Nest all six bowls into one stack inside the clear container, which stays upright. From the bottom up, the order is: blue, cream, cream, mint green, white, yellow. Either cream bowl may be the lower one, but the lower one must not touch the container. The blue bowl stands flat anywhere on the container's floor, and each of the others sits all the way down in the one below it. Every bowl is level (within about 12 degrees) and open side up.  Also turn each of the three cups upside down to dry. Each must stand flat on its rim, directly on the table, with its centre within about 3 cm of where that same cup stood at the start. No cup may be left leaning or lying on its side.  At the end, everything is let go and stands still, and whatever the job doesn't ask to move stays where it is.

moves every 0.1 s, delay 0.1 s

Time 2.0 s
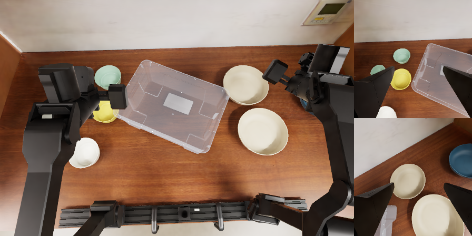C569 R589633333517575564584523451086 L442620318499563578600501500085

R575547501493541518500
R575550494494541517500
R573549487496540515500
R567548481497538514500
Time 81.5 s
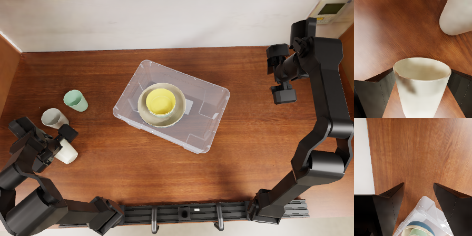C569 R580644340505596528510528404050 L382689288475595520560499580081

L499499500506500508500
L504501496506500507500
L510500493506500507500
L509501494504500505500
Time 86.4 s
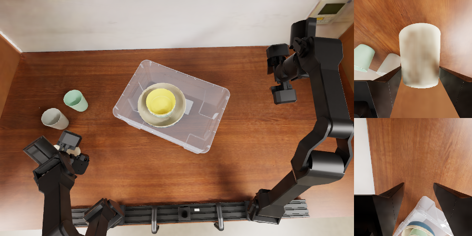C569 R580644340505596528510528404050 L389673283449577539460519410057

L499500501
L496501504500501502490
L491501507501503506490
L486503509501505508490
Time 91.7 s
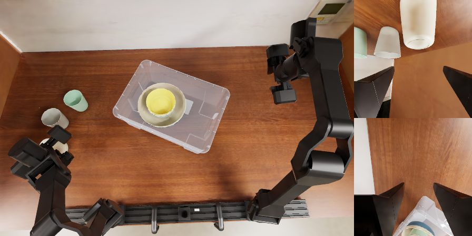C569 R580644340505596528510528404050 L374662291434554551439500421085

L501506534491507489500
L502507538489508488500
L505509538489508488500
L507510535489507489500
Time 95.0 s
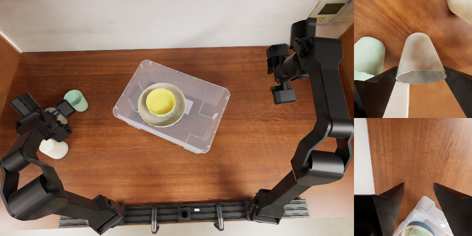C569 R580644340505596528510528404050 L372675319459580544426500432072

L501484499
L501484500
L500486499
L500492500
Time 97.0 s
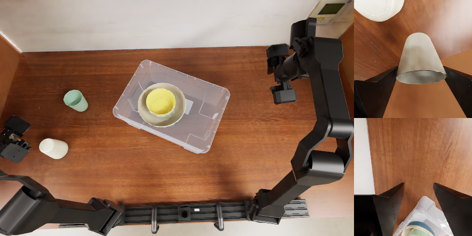C569 R580644340505596528510528404050 L348663288456589515454493411072

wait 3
L498504492499497497490
L492512468498490491490
L488521440497482482490
L491525421497476476490
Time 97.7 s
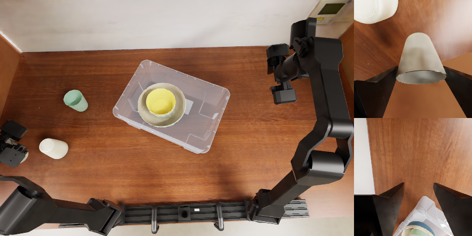C569 R580644340505596528510528404050 L345666280463592510462494408072

L499523419498475475490
L505518431499477478490
L506511456500485485490
L504504482501494494490
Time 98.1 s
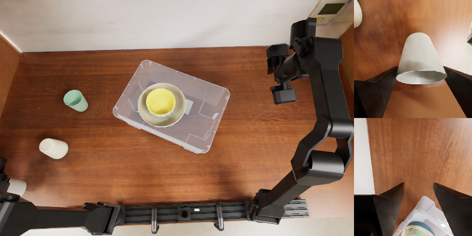C569 R580644340505596528510528404050 L344674250492600500492499400072

L501500498
hold
hold
hold
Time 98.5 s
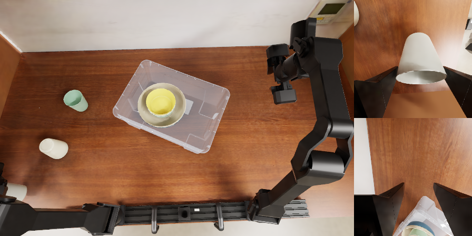C569 R580644340505596528510528404050 L345675248494600500495500400072

hold
L500506500
L500512500
L494512500500499503490
L489509500500500506490
L485506501500500507490
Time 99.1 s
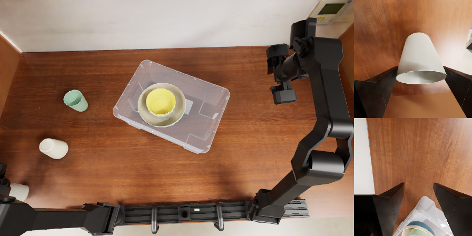C569 R580644340505596528510528404050 L344678248492600501495500400072

L487505500500500506490
L488508500500500507490
L489510500500500508490
L489512501500500508490
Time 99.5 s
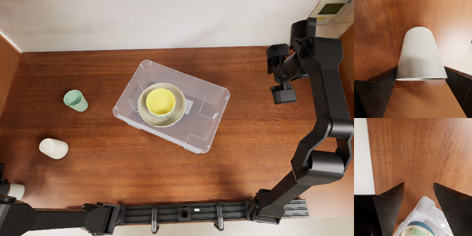C569 R580644340505596528510528404050 L338680249481598501496501400071

L490513500500500506490
L491514500500500506490
L493515500500500506490
L494517499500499506490
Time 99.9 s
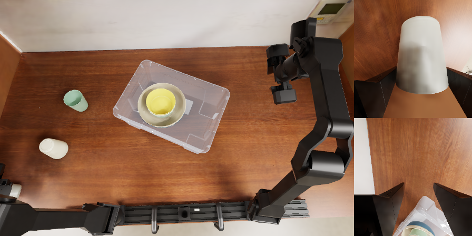C569 R580644340505596528510528404050 L333683249469595502496501400071

L494515500500500506490
L497510500500500507516
L499505500500500508516
L500502500500500509512
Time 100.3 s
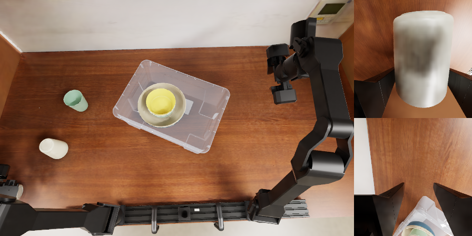C569 R580644340505596528510528404050 L331688249461592502496500400081

L498499499500500510500
L504500499501500510500
L511501499501500510500
L512501500500500509500
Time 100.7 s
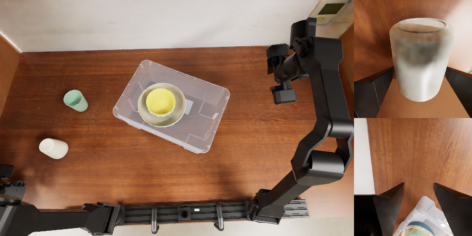C569 R580644340505596528510528404050 L332688249448586503495501400085

L512501500500499508500
L513499499500499509500
L512500499500500508500
L512501499501500508491
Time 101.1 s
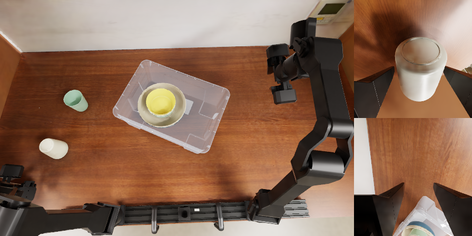C569 R580644340505596528510528404050 L338688248438579503495500400085

L513500500501500509491
L511501499500500507500
L510500499500500507506
L512500499501500509500
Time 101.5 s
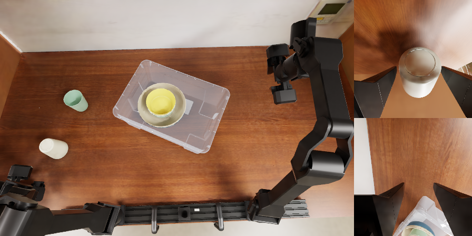C569 R580644340505596528510528404050 L342687248430572504495500400077

L509500499501499507500
L504500500500500503469
L501500500500500501469
L501501500500500500483
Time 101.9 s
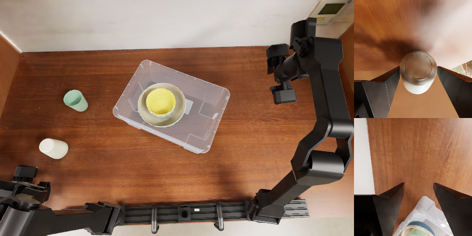C569 R580644340505596528510528404050 L345687248425566504495500400059

L500500500500500500490
L500500500499500500490
L500500500500500500490
L500495500
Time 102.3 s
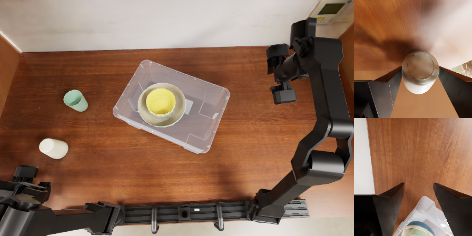C569 R580644340505596528510528404050 L345687248425566504495500400056

L500488500
L500484500
L500484500
L501485500
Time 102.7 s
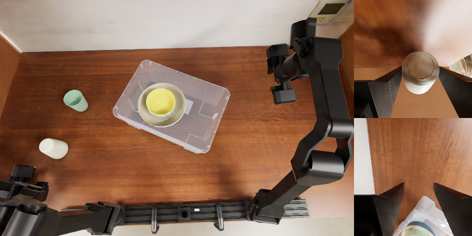C569 R580644340505596528510528404050 L345683248425566504495500400056

L500490500
L500490500
L500487500
L501485500
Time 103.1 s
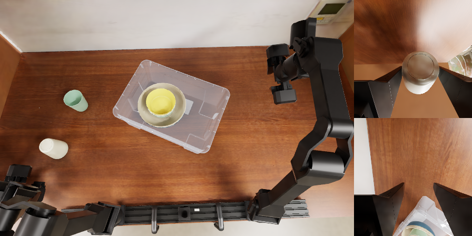C569 R580644340505596528510528404050 L345678248425566504495500400056

L500484501
L500485500
L500490500
L500496500516486499490
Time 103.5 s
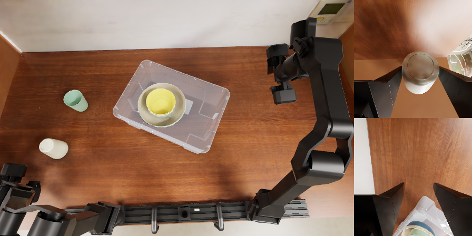C569 R580644340505596528510528404050 L345673248425566504495500400056

L500499501533473498490
L500499500542466498490
L500499500542467498490
L500499500541467498490
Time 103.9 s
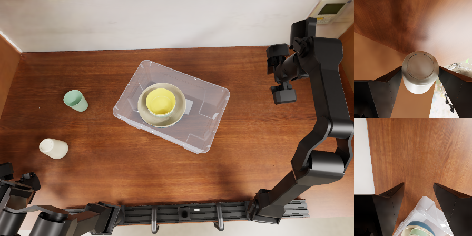C569 R580644340505596528510528404050 L345672247425566504531540414056

L500499501542467498490
L500499500542466498490
L499499500541467499490
L499499500541467499490
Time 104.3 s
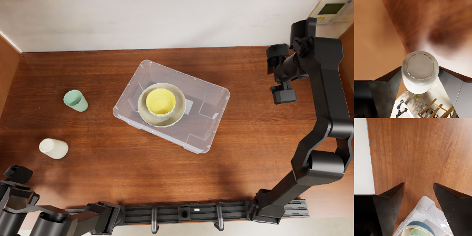C569 R580644340505596528510528404050 L346673246425566505562573471056

L500500500542467498490
L501501500542467497490
L500500500541467498490
L500500501524480499490
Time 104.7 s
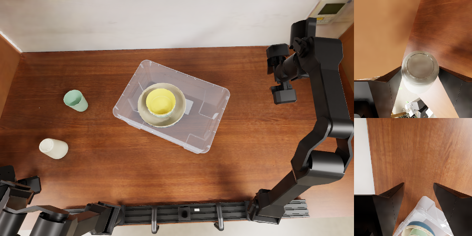C569 R580644340505596528510528404050 L347674245424565505560567544056

L499499500508493500490
hold
hold
hold
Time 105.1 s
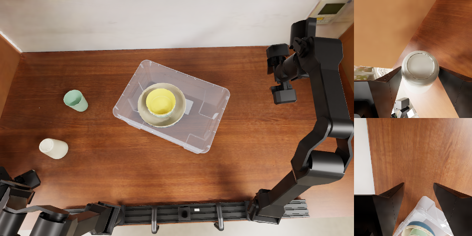C569 R580644340505596528510528404050 L347674246424565505554559559056

hold
L497491528507506500490
L495468588523519501490
L507449635536529498490
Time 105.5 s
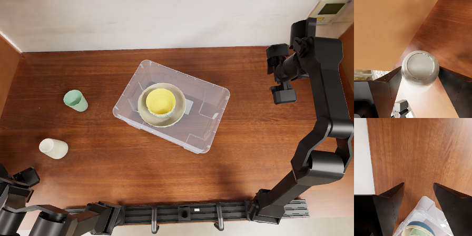C569 R580644340505596528510528404050 L346671253424564513557555560056

L519453618531526496490
L514477556514513497490
L504497511502503499490
L500502498
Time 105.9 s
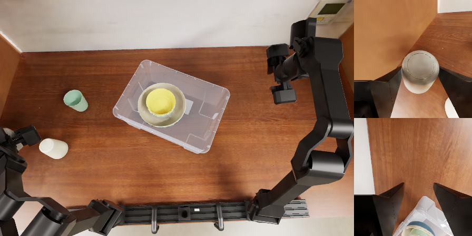C569 R580644340505596528510528404050 L349658290435555552575533558056

hold
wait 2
L505507509500502496490
L519520532499507487490
L539535556497513477490
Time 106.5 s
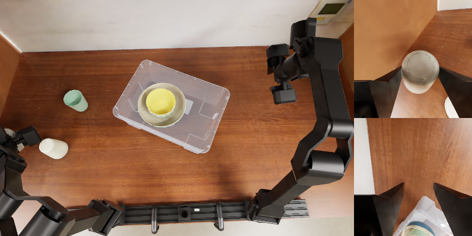C569 R580644340505596528510528404050 L351660292438559553577531556056

L555544565494515472490
L557540555493513474490
L542527534494508482490
L519511514497503492490
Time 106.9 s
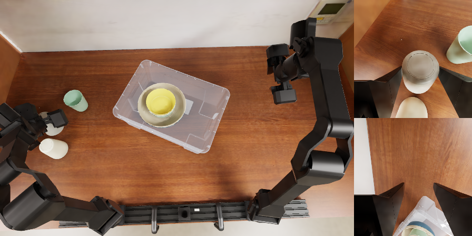C569 R580644340505596528510528404050 L371676313472579555592505540056

L503501503
hold
hold
hold
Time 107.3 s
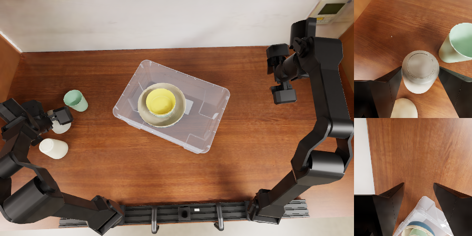C569 R580644340505596528510528404050 L374677315476581554592501539056

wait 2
L500505500501500500490
L500510500502500499490
L500511499
L500507499501500499514
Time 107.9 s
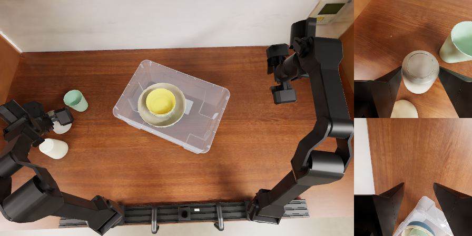C569 R580644340505596528510528404050 L373679315476580556592501539056

L500503500500500499514
L501502499499500499511
hold
hold
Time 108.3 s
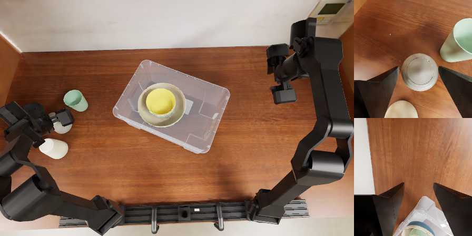C569 R580644340505596528510528404050 L374680315477580556592500538068

hold
hold
hold
L500494500500500500520
L500489500500500500520
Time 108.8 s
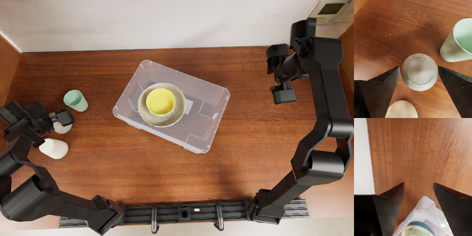C569 R580644340505596528510528404050 L374680315477580556592500538072

L501485500500500500509
L501484500
L500484500
L500484500
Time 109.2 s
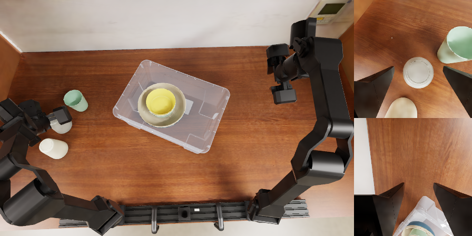C569 R580644340505596528510528404050 L374674315477580556592500538085

L499487499
L500493500
hold
hold
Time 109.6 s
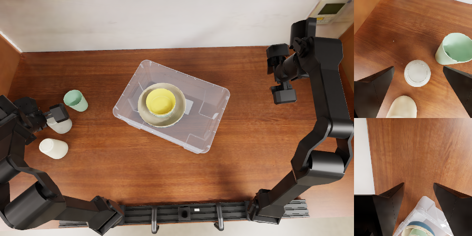C569 R580644340505596528510528404050 L374670315477580556592500538085

hold
L504499504500499500500
L516495514501496501500
L530492525503493501500
L538490529504490501500
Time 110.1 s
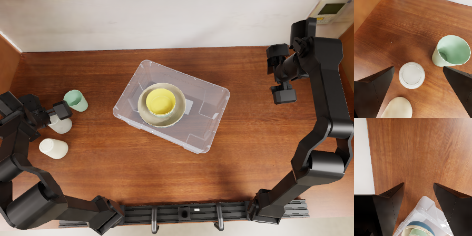C569 R580644340505596528510528404050 L378669319475579555591500541085

L537489526505491500500
L526491517504494500500
L511496506502497500500
hold
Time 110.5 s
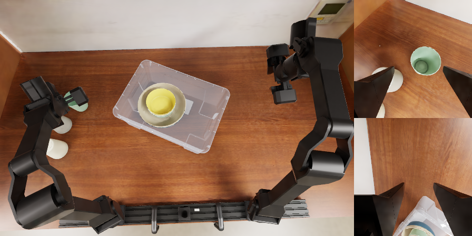C569 R580644340505596528510528404050 L390666328468576556586499550085

hold
hold
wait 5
L501502502500498500500
L505508505500492500500
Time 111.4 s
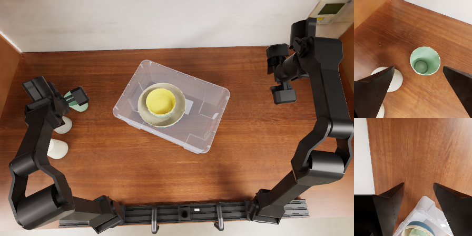C569 R580644340505596528510528404050 L390666328467576556586499551085

L510513509502486501500
L514517509503482501500
L514514509504483502500
L509508506503488502500
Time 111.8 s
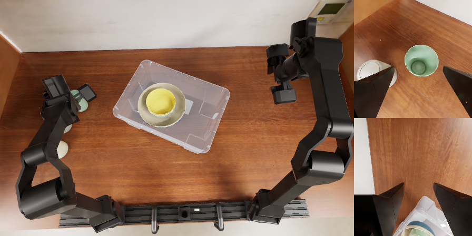C569 R580644340505596528510528404050 L395671331456574551575499566085

L504504502502495501500
hold
hold
hold
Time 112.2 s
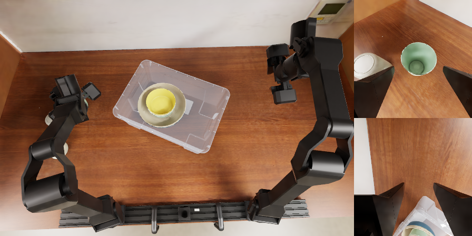C569 R580644340505596528510528404050 L396672332450572549569499572085

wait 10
L497504504
L495509507
L493511508
L493511508
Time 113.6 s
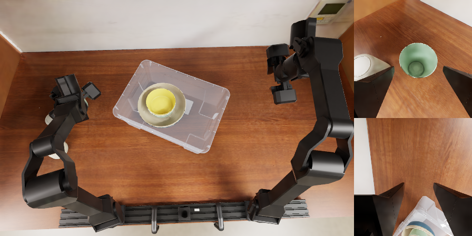C569 R580644340505596528510528404050 L395675333451572549570499572085

L493511508
L493510507
L493510507
L493510507
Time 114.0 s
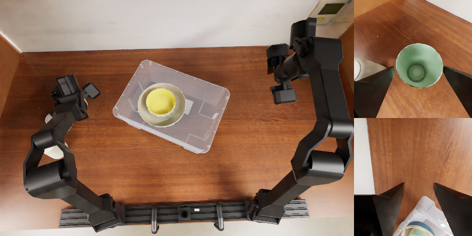C569 R580644340505596528510528404050 L392679336451572549570499572085

L495506505
L498502502500500500475
L499500500499500500475
L500500500500500500487
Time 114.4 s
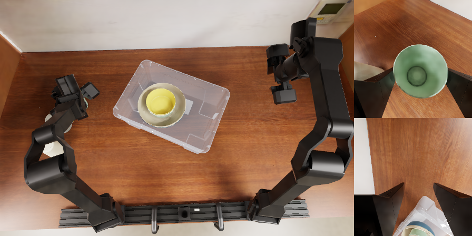C569 R580644340505596528510528404050 L391681338451572549570499572072

L500500501500500500491
L500501500500500500491
L500500500500500500491
L500495499
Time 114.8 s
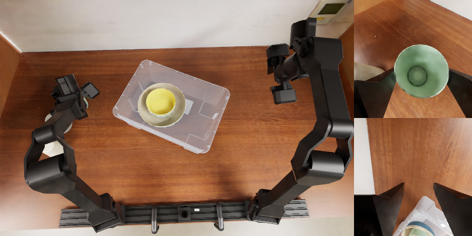C569 R580644340505596528510528404050 L391681338451572549570499572070

L501489499
L500484500
L500483500
L499489500
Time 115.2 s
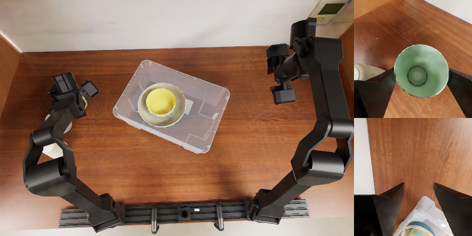C569 R580644340505596528510528404050 L391677338451572548570499572070

L500488500
L500487500
L499483500
L499483500
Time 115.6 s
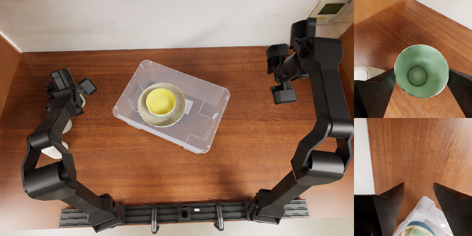C569 R580644340505596528510528404050 L391673338451573548570499572070

L499489500
L499495500
hold
hold
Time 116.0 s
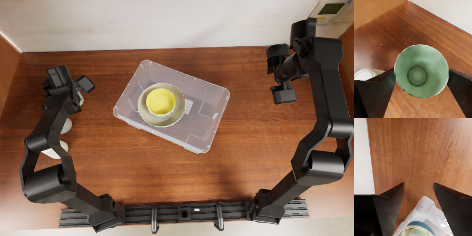C569 R580644340505596528510528404050 L391669338451572548570499572070

hold
L501501501499501499490
L504505502495503497490
L506508502491505495490
L509511501487508493490
L513514500485510491490
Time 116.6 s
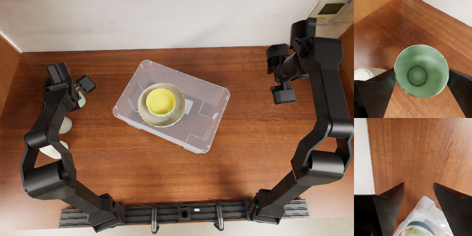C569 R580644340505596528510528404050 L393671338457579544573502568070

L514513498484510489490
L516512496483510488490
L516510493483509488490
L517507492485509488490
